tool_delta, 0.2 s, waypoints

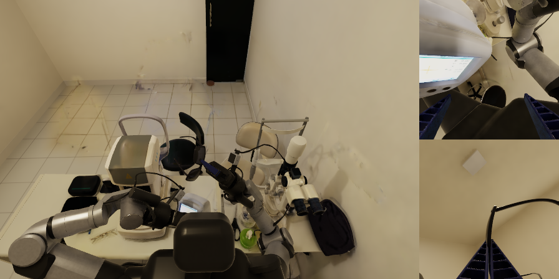R -32 573 433, -54 -84 2, -55 37 75, 5. L -57 816 294, 72 69 8, 68 -67 -29, 102. Camera 1178, -1 73 68, 100 1 0

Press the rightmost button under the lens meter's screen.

R500500500500500500495 L502499503500500500501
